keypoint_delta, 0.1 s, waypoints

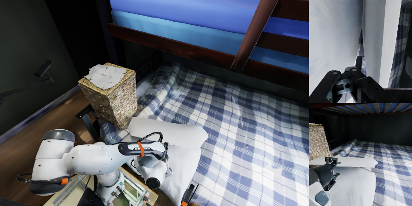R 78 933 466, 24 56 80, 19 -83 52, 65. Camera 1258, 0 72 69, 100 0 0

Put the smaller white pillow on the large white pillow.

R496502505498497503497505499
